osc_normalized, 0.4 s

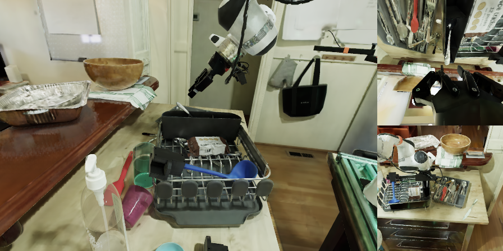R 657 -28 239, 59 24 -77, -39 92 0, 45. Camera 382 615 452, 36 -82 -45, -91 -42 4

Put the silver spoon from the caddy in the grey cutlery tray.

[0.090, 0.035, -0.135, 0.000, -0.002, -0.015, -0.07]
